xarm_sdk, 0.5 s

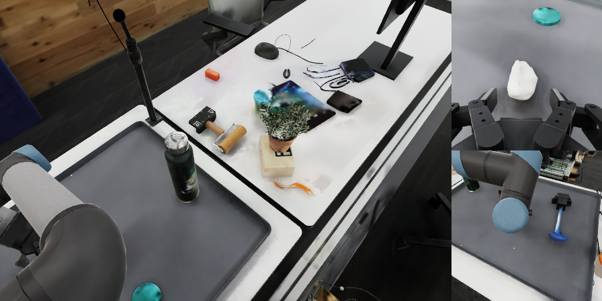R 614 109 39, -62 -35 -70, -49 87 0, 68. Camera 153 2 812, 39 -44 -81, -74 -67 0
arm.set_servo_cartesian([614.0, 108.7, 38.8, 179.8, -45.2, -150.6])
arm.set_gripper_position(680)

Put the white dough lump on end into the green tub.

arm.set_servo_cartesian([603.5, 99.6, 28.2, 179.9, -45.1, -150.8])
arm.set_gripper_position(639)
